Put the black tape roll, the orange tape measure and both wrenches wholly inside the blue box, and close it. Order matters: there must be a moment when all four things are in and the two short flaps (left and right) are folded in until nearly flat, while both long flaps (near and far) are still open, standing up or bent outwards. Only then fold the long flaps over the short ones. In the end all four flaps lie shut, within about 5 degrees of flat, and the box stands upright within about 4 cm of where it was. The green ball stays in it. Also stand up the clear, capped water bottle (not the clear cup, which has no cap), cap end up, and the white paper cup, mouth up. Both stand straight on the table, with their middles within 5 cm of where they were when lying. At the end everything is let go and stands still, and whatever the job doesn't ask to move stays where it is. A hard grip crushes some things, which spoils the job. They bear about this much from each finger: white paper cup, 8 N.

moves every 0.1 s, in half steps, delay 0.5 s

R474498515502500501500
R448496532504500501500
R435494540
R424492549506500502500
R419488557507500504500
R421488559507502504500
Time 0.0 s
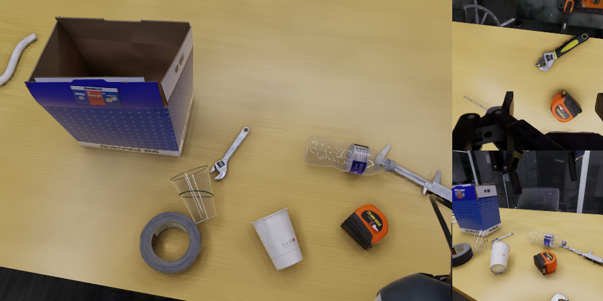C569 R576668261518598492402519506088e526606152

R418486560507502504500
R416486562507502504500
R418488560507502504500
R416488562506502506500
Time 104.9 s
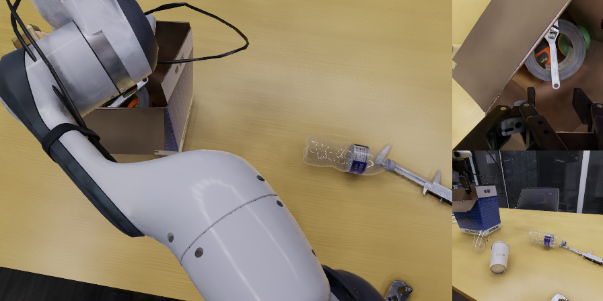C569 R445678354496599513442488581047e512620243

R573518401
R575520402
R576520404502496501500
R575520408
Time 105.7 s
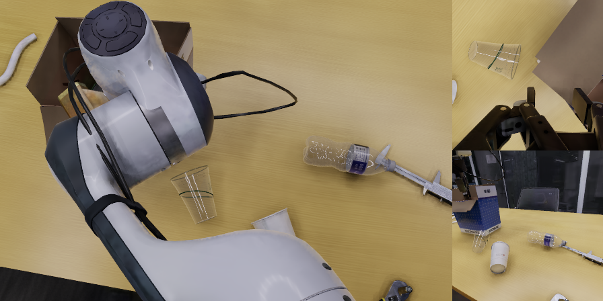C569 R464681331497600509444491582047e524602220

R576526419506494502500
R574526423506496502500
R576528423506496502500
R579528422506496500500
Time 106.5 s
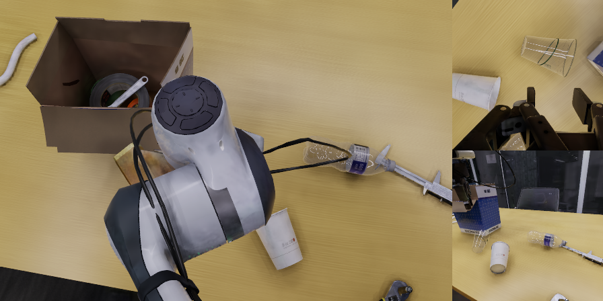C569 R485688309498600506444494583047e532596196

R577528430506494500500
R578528432506496500500
R575528433506496500500
R579530437506496500500
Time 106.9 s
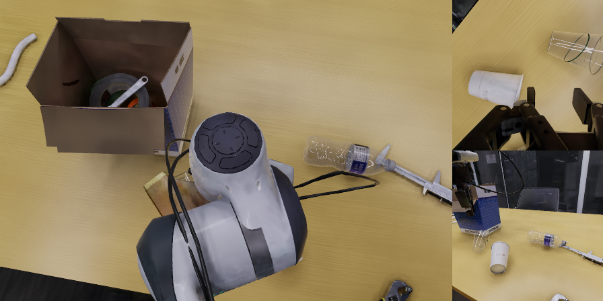C569 R495692299498600504444495583047e535596186

R582530440506496500500
R581530443506496500500
R586532447507494498500
R589532450507494498500
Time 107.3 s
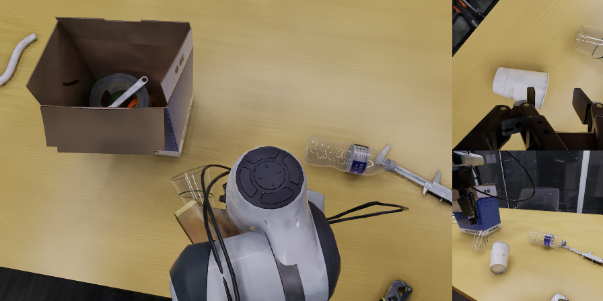C569 R506696290498600503444497583047e537597176

R590532455508494496500
R595534458508494494500
R598534462509494492500
R597534463509494492500
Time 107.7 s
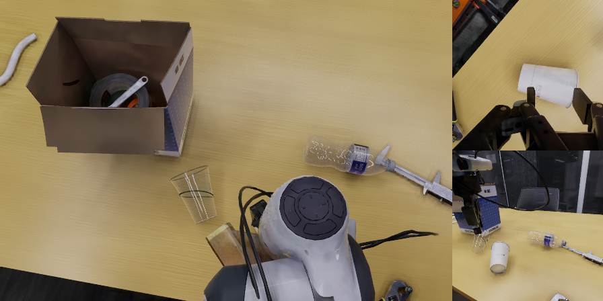C569 R516700282497600501445498583047e539599168

R601534467507494492500
R602534469507494492500
R599534472507494492500
R599536472506494494500
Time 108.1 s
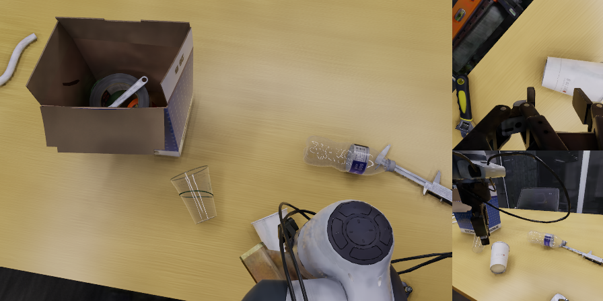C569 R528705276495600500445498583047e540601161

R601536473504494493500
R598536474505494491500
R598536476505494491500
R598538476503494490500
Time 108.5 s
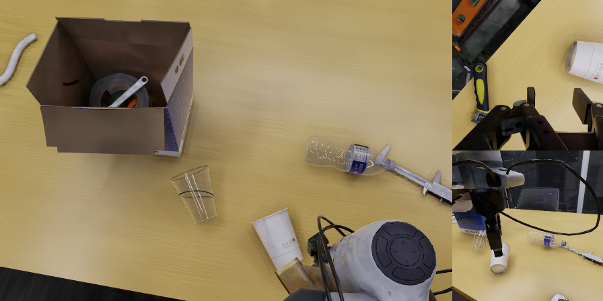C569 R541709271496600499445498583047e539603158

R591538478502492492500
R572530485502492492500
R563526486502492492500
R556524488502492492500
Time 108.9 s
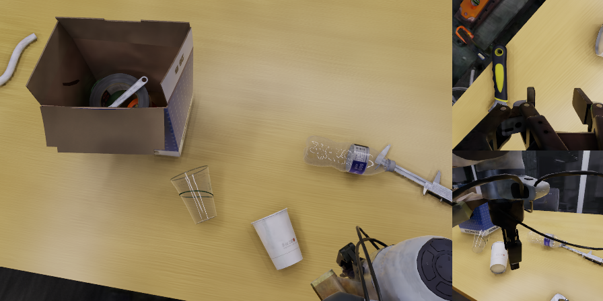C569 R554714267496600500445498584047e538603157

R552520489502494492500
R549518490500494492500
R544516493501492490500
R539512495503492490500
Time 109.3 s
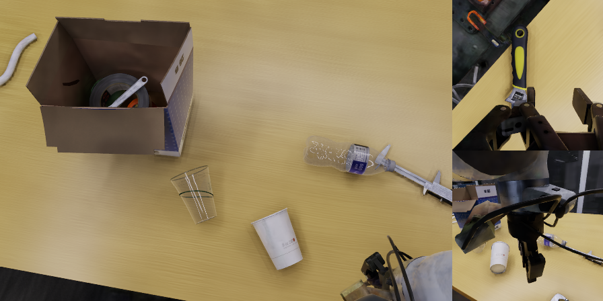C569 R565718264496600499445498584047e537602159

R537510497502492492500
R537510495502492492500
R537508495502494492500
R537508497502494492500
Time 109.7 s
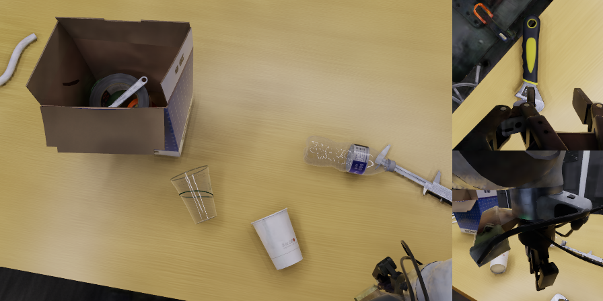C569 R570720263496600499446498584047e537601161

R530504499502492492500
R525502500501492490500
R522500503501492490500
R520500502503492490500
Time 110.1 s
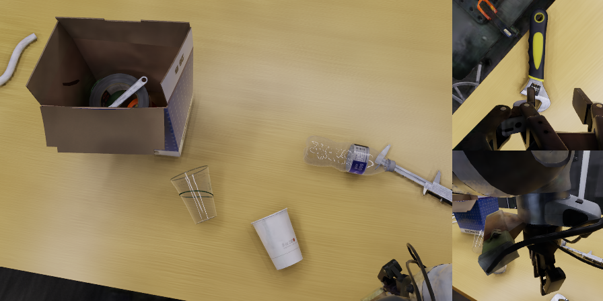C569 R573722262496600499445499584047e538600163

R520500502503494490500
R520500502502494492500
R515500500502494494500
R508502500501496496500
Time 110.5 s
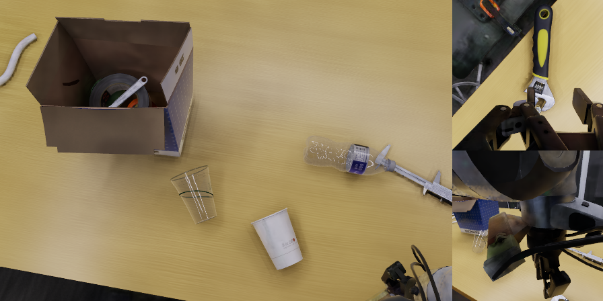C569 R575723261496600499445499584047e538600164

hold
hold
hold
hold
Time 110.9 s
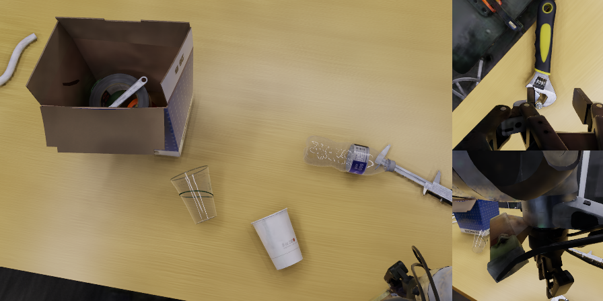C569 R576723261498600499444499583047e538600164

hold
hold
hold
hold
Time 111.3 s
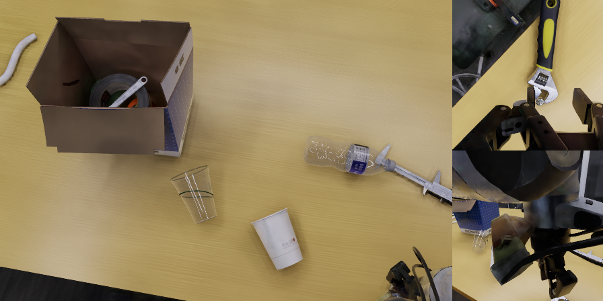C569 R578723261499600500443500582047e537600164

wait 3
R483520486
R468542475
R463550472
R467558473500504500500
R477556480
R483554486
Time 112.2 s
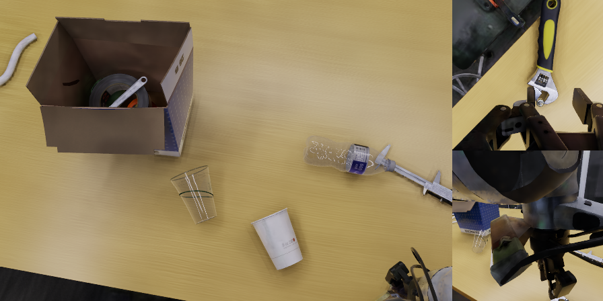C569 R577723261499600500443500582047e537600164

R492542491
R497538495
R503534499
R504530499
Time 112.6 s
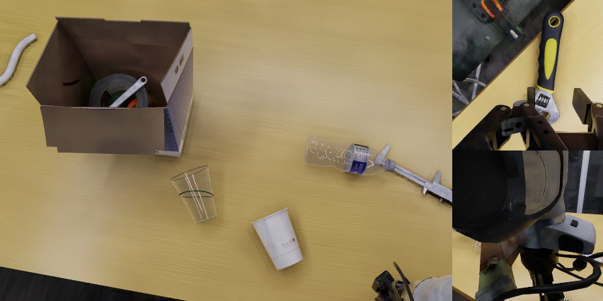C569 R572731258499600500442499582047e537600165

R504528499
R504526499
R504524499
R504524499
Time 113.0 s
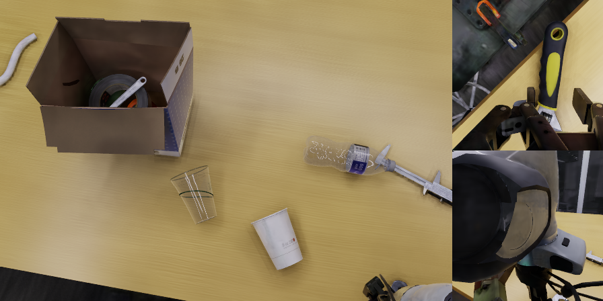C569 R570737256498600501442499582047e538598169

R504522499
R504516499
R506510500
R506506500
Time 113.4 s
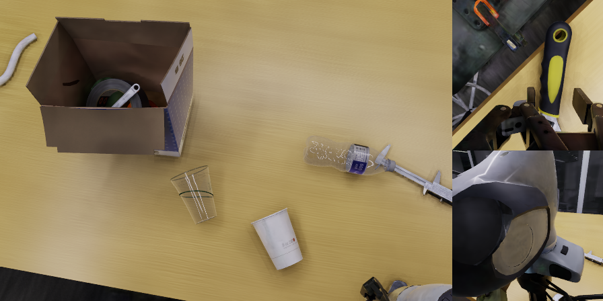C569 R570740256499600501442499582047e539597173

R506502502
R506500502
R506500502
R506500502
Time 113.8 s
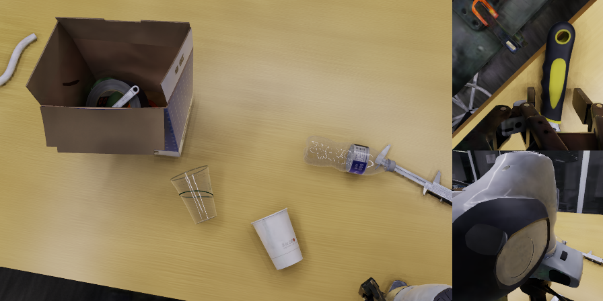C569 R570743256499600500442499582047e540597178

R506500502
R504500501
R503500503
hold
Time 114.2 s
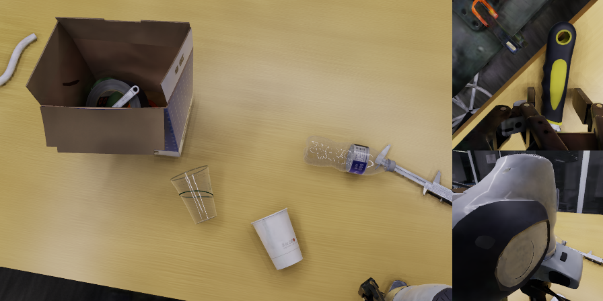C569 R570744256499600500443499582047e540596178

hold
hold
hold
hold
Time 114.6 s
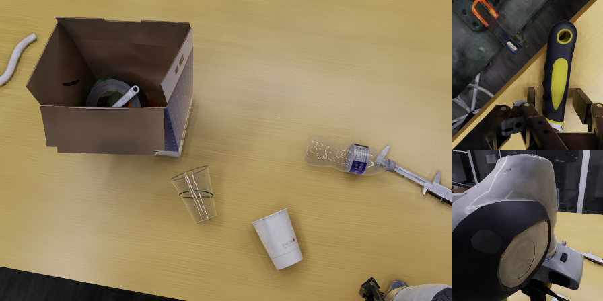C569 R571744256499600500444500583047e540596179

hold
hold
hold
hold
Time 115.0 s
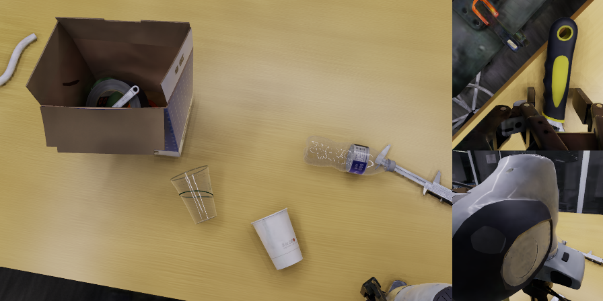C569 R571744256499600500444500583047e541596179

hold
R501500498500500500460
R501500498500500500460
R501500498500500500460
R500500500500500500466
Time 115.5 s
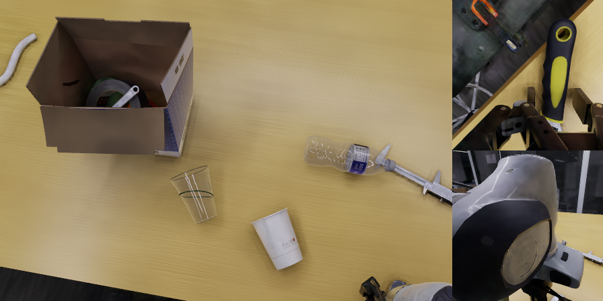C569 R571744256499600500444500583047e541596179

R500500500500500500474
R500500500500500500474
R500500500500500500474
hold
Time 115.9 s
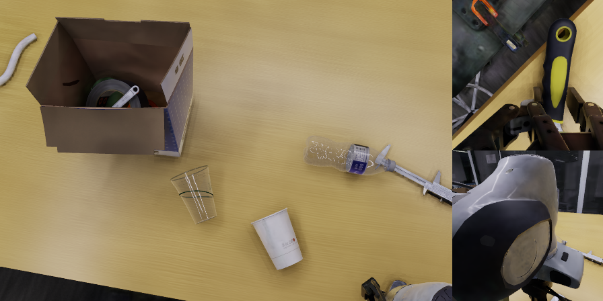C569 R571744256499600500444500583034e541596179

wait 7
R500482500
R500464500
R498424499
R497388501
R478364516
R458352527506500500490
R431360541508502500490
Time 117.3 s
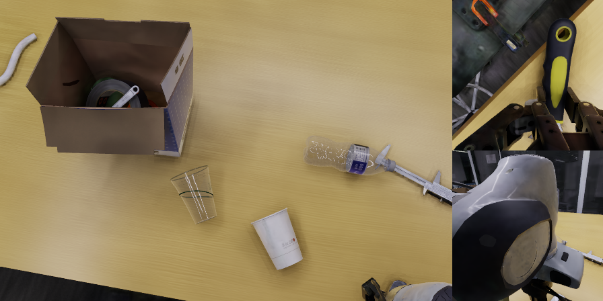C569 R571744256499600499444500583027e540597178

R413372550508504502490
R403384556505504504490
R400392559505504504490
R402394559503504505490
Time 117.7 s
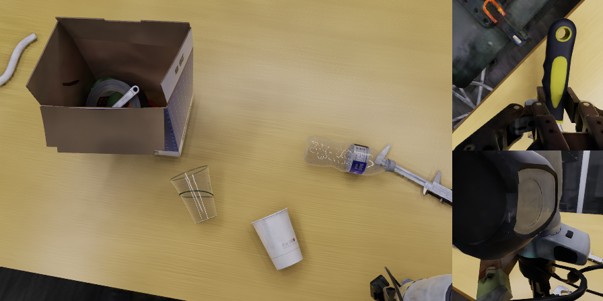C569 R572732257500600497444502583027e537599167

R402396559503504505490
R404394560501504504490
R403394562501504504490
R401396561500504506490
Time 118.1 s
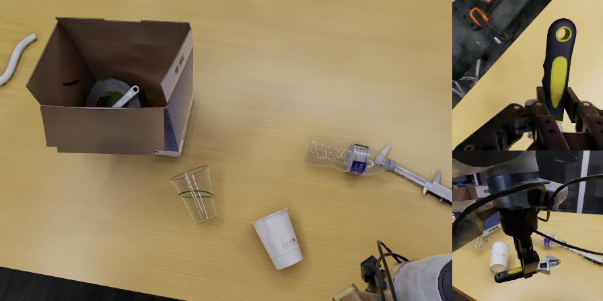C569 R561714265501600501445499583027e535604155

R401400563500502506490
R400402565498502506490
R398402564498502506490
R396402566496502507490
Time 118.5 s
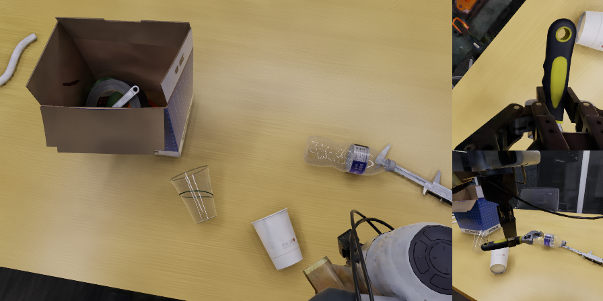C569 R550701273501600504446497584027e536604154

R395402568496502507490
R392408571498502508490
R387412572498502508490
R391428568498502508490
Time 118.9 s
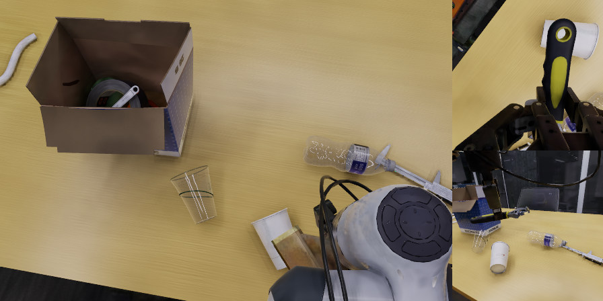C569 R537684283501600507448494585027e536602158

R394442563498502508490
R402454557497502510490
R405462556497500510490
R403466556497500510490
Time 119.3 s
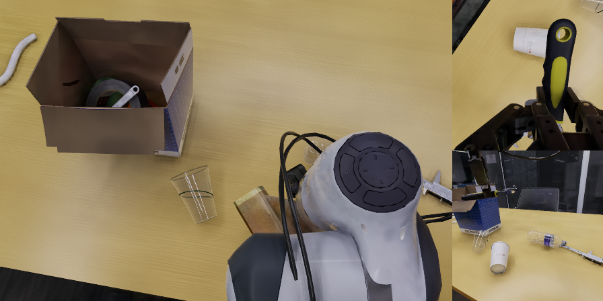C569 R524670292501600509450492586027e535599166

R404470554497500510490
R399476554497500510490
R397482556497500510490
R399486554497500510490
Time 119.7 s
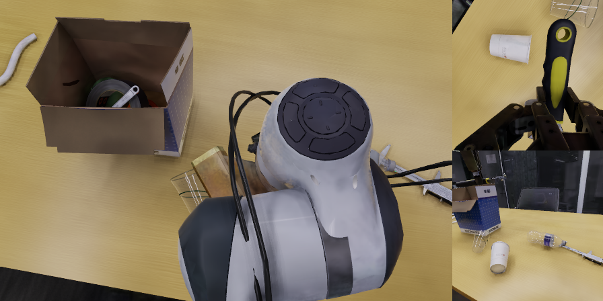C569 R512662302500599512451490587027e534597175

R399490556500500508490
R399492561501500509490
R403494562502500507490
R404494566505500506490
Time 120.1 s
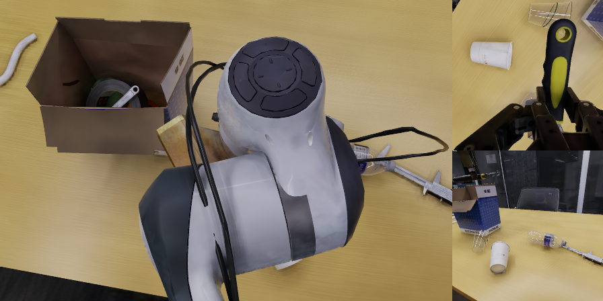C569 R503658309499599513452488587027e533596183

R405496569505500506490
R406496567505498506490
R403496568505498506490
R403496570506500506490
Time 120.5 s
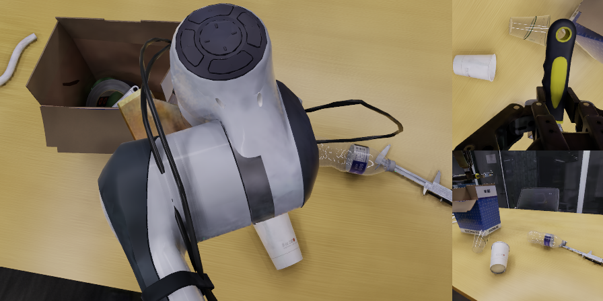C569 R489657317496599514454486588027e531596193

R403494568506500506490
R403494568506500506490
R401494568504500508490
R404494566504500508490
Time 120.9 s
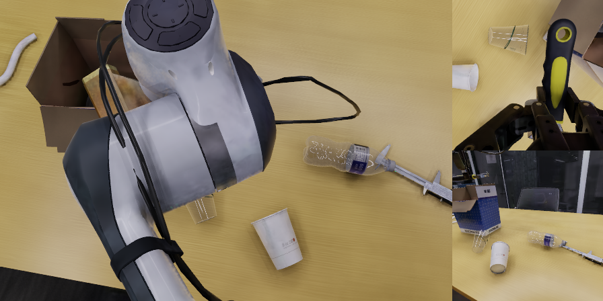C569 R478657325495599516455483588027e529597203

R401496568504500508490
R401498568504500508490
R402500564502498507490
R403506562500500506490
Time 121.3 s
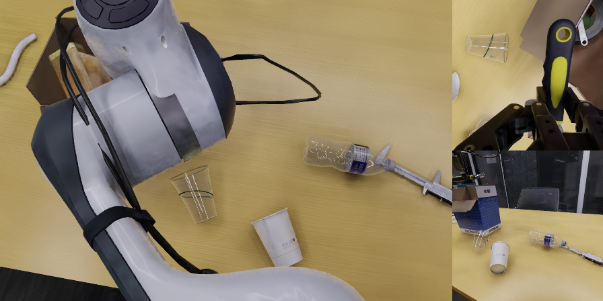C569 R467657334494598520456480588027e527599214

R404514560
R409518557499500504490
R422540549495500503490
R436554538492500500490
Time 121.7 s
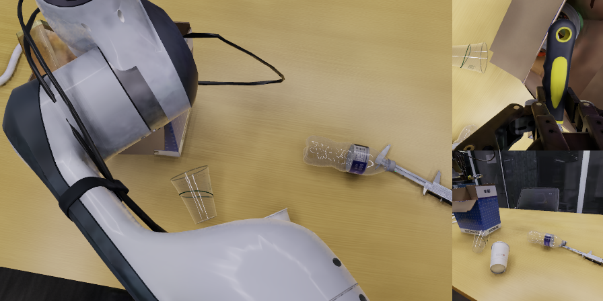C569 R455658343493597523458476587027e523604225

R451560531488502498490
R464544522490500499490
R475536519492500500490
R483528515494500500490
